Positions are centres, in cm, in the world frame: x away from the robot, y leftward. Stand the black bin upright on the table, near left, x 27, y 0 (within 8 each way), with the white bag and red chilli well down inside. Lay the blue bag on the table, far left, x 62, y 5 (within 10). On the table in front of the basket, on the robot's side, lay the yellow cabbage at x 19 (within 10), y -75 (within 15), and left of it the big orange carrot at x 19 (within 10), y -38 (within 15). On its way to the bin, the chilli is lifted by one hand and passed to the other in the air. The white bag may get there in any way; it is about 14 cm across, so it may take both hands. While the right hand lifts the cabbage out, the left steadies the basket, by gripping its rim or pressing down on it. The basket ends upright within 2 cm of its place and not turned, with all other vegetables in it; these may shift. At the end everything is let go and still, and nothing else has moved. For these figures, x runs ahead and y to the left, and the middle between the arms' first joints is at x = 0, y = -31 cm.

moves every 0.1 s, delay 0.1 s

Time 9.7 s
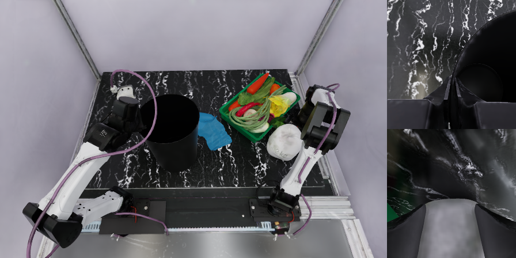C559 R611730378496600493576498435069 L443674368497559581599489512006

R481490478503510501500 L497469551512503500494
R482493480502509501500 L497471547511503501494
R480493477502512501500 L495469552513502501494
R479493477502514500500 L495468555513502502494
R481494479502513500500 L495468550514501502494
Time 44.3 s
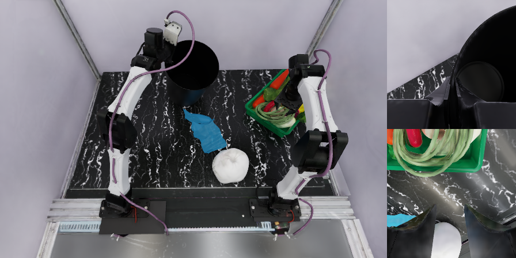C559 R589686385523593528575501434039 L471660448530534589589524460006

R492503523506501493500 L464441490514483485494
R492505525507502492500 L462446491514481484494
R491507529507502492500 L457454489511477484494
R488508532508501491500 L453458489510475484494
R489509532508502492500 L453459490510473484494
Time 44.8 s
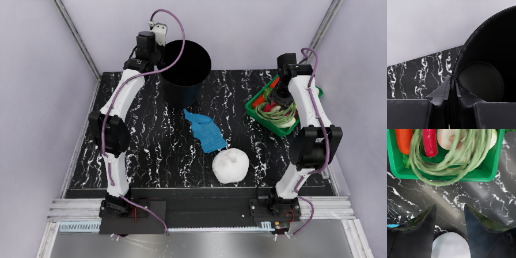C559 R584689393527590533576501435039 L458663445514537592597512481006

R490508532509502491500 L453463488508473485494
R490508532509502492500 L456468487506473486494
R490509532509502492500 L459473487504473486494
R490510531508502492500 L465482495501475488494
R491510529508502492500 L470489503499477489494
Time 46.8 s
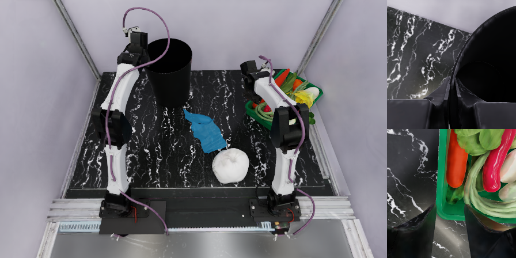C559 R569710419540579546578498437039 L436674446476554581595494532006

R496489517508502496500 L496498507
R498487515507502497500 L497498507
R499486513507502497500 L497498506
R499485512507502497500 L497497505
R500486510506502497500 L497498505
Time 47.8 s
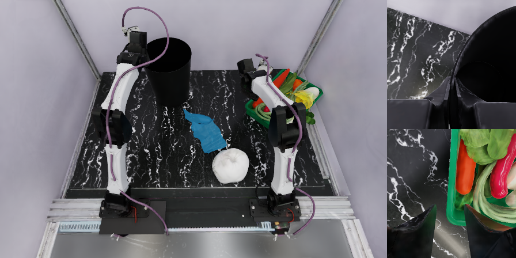C559 R567708423543575551577499436039 L436674447477553581595493532006

L499498502
R500502499 L500497502
L500498502
L500498501
L500498501
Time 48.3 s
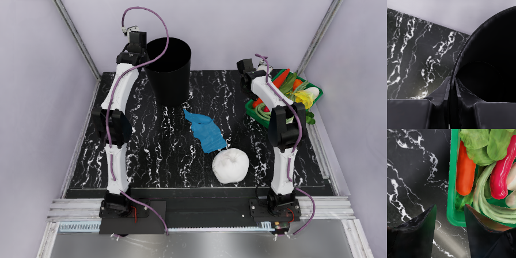C559 R568708423544574551577499436039 L435674448477553581595493532006

L500498501
L500498501
L500498501
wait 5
L500498500500500500540
L500499500500500500540
L500500499500500500540
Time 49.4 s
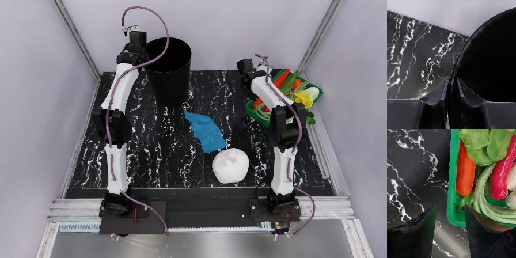C559 R568708423544574551577499436039 L436673449477550583595492531043

L499504496497500500522
L500506494496500500518
L499506494496500500509
L500506494496500500500
L500506494496500500500
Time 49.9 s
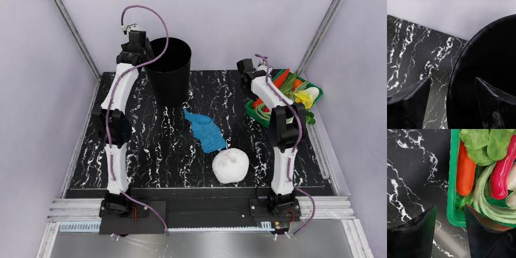C559 R568708423544574551577499436039 L435672449477550583595492531064

L500504496
R500510500 L501490494502500501500
R500520501 L503476492507500502500
R500519501 L503477493508500502500
R499519503 L502467490511500503500
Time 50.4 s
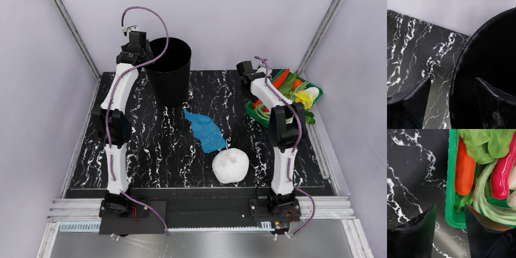C559 R568712422544575550577498436039 L435674448476552582595493532064

R499517506502501501500 L503459491513500503500
R499519505 L505456491514501503500
R499517503 L507462494512501503500
R499515503 L507467494511501504500
R499511504 L506472495509501504500
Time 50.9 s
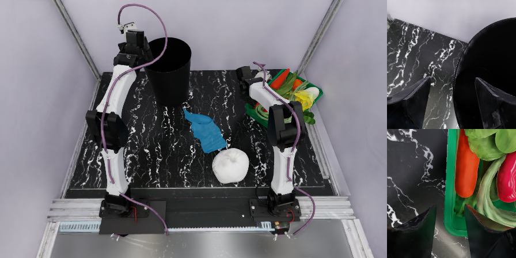C559 R568718423544575550576499435039 L435666445475545586594491532064

R499511504 L506476494508502504500
R500512503 L505475493508502504500
R500513501 L505474492508502503500
R500512501 L506472493509501503500
R500511502 L506472493509501503500
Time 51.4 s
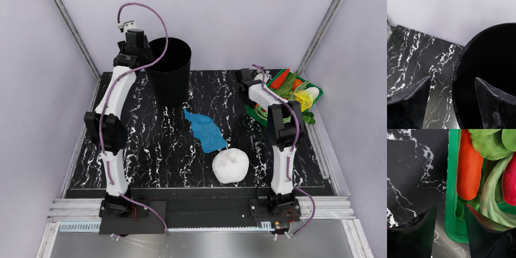C559 R568721423544574551576500435039 L435662444474541588594492532064

R500509502 L506476494508501503500
R500507502 L506480494506502503500
R500506501 L504483495505501503500
R500504501 L505485495504501503500
R500504500 L505485495504501502500
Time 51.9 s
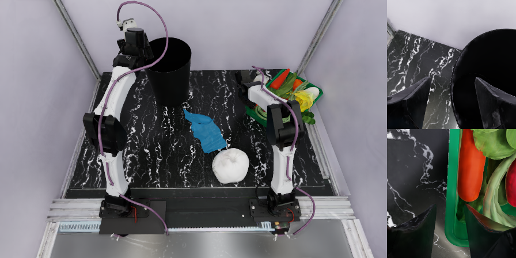C559 R567722423544574551576500435039 L435659444474538589594491532064

R500504500 L505486495504502502500
R500504500 L505486496504502502500
R500503500 L502489497504501501500
L500493500
hold
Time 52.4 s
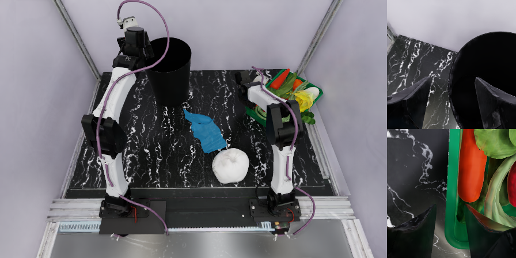C559 R567724423544575550576499435039 L437655442474533591595492530064

L500505502
L500507501
L500507501
L500507501
L500505501
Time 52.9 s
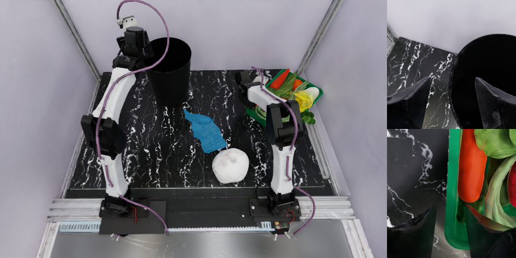C559 R567724423544575550576499435039 L436655443474532591595491530064

L500504501
L500504501
L500504501
L500504501
R500499500500501500469 L500503501
R500499500500501500469 L500503501
R500499500500500500479 L500503501
R500499500500500500492 L500503501
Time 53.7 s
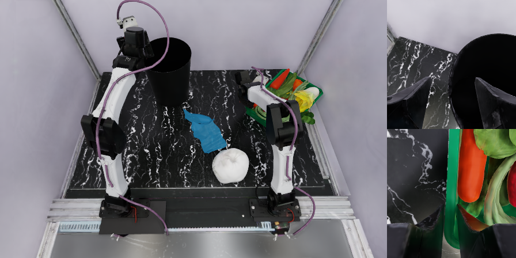C559 R567724423544575550576499435017 L436655443474533591595492530064

R500499500500500500492 L500503501
R500499500500500500492 L500503501
L500503501
L500503501
L500502501
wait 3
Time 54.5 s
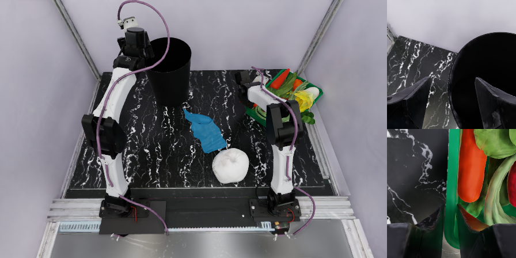C559 R567724423544575550576499435017 L437656443474533591595492530064

L500497499
L500497499
L500497499
L500497500
L500497500
L500497500
L500497500
R491499499 L504496485499503501500
R482499497 L508496471498505501500
R479499496 L510496464497507502500
R473499496 L515491455498509502500
R471500497 L519486453499511502500
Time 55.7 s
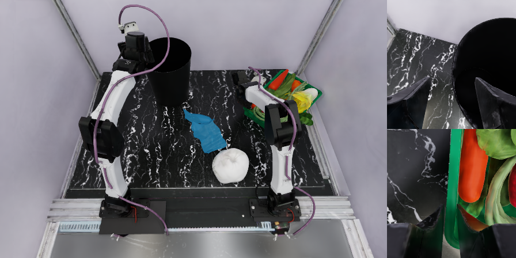C559 R563724422543575550577498436016 L438658436477537590596494527064

R475500499502503501490 L518491456498511503500
R474500499502503501490 L520496457497513504500
R472500499503503501490 L522503457495515505500
R474500499503502501490 L520509460494514505500
R470500499503502502490 L523511459493516505500
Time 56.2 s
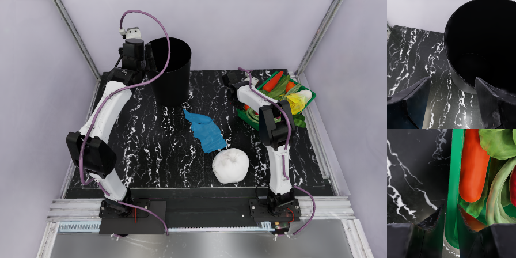C559 R555724420545575548576496435015 L444655422487538591599496516064

R467500499503502502490 L525511458492518506500
R473500501503503502490 L521511465493515505500
R469500500503502502490 L523513465492517506500
R467500499504503502490 L524515465492518506500
R473500500504503502490 L519516471492515506500
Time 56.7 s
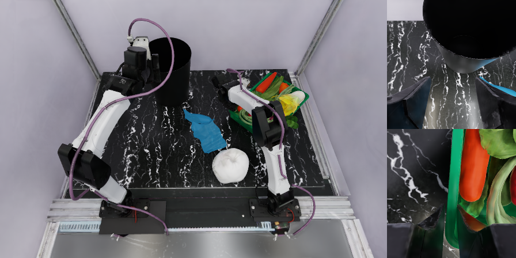C559 R546724418545575548576495435015 L452656410500544590600500500064

R476500500504502503490 L520516471493516506500
R481501501504502503490 L518514473493515505500
R485501503504503503490 L518515473493515505500
R487501504504503503490 L514512478495512504500
R487501504504502503490 L512511480496511504500
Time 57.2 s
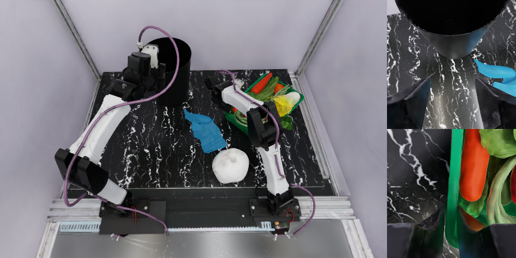C559 R540724417546575548576496435015 L458659403512551585599504484064

R487501503503502503490 L510511481496510504500
R486501503503502503490 L510510482496509504500
R486501503503502503490 L510509482496509503500
R487501503503501503490 L509509483496508503500
R487501503503501503490 L508509483497508503500
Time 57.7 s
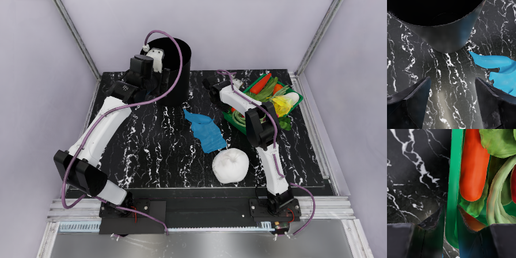C559 R538724417546575547575496434015 L462661399517554582597506476064

R487501503503501503490 L508509483497508503500
R488501503503501503490 L508508484498508503500
R488501503503501503490 L505507487498506502500
R489501503503501503490 L504506490498505502500
R490501503503501503490 L502506491498504502500
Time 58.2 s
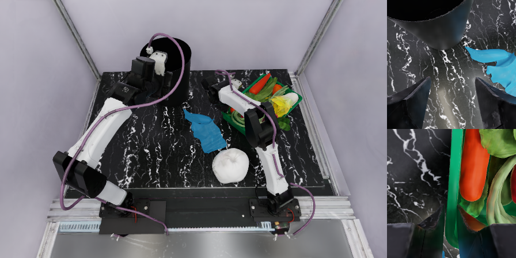C559 R537724416546575547575496434015 L464662396521556580595506471064

R490501503503501503490 L502505492499503502500
R491501503503501503490 L502505492499503501500
R491501504503501503490 L502504493499503501500
R492501504503501502490 L502504493
R494501504503501502490 L501502496
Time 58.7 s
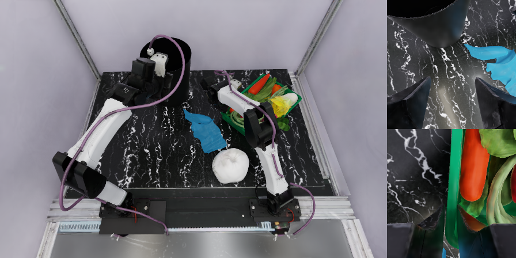C559 R536724416546575547575496434015 L464663395522557579595507469064

R495501504503500502490 L501501497
R497501504503500502490
R497501504503500502490
R497501504502500502490
R497501504502500502490
R497501504502500502490
R497501504
R497501504
R497501504
R498501504
R498501504
R498501504
R497501504502500502528
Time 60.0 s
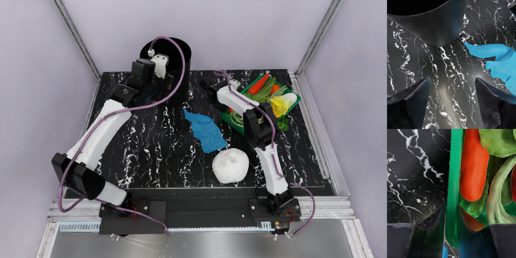C559 R536724416546575548575496433015 L464663394523558579594507467064

R497501504502500502528
R499487500500499501524
R509474489494498496500
R510460483492498494500
R509446481492498494500
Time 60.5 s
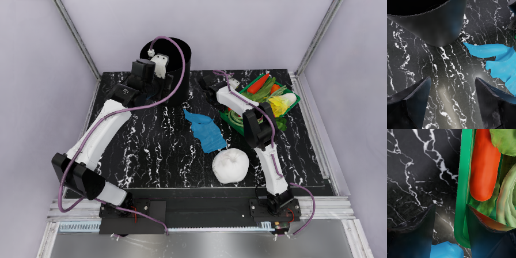C559 R532722420542574553573508432042 L464663394523558579594507467064

R511453480492498493500
R512455473491497492500
R517459465488496490500
R520462465487496489500
R531460460489489490500
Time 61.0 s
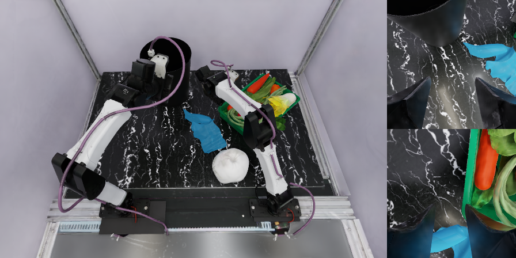C559 R528708420539573556574512433042 L464663394523558579594507467064

R543463454489482489500
R544470455489482489500
R545466463493478491500
R545471471495475491500
R541488471492479489500
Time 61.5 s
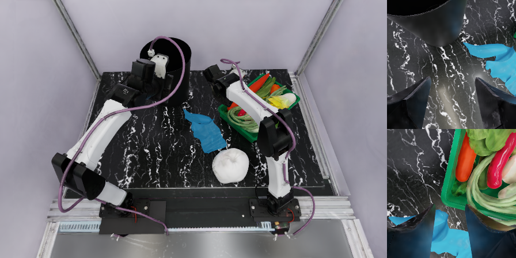C559 R536699409530574560585508447042 L464663394523558579594507467064

R542488470492476489500 L507508499499504501500
R540485471493473490500 L514515498497508502500
R537490470492477490500 L514515498497508502500
R541485468493476490500 L518519498496511503500
R539485468494473491500 L520524499495512504500
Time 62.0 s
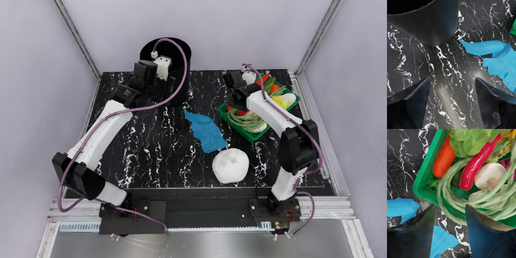C559 R546696402518574565594506467042 L467665393527559576592507462064

R533494468493477491500 L517523501495510504500
R535494465492475490500 L520527500494512504500
R532494464493472491500 L521527499495513504500
R534500456492468490500 L524529497494515505500
R536500451492466490500 L527533497493516505500
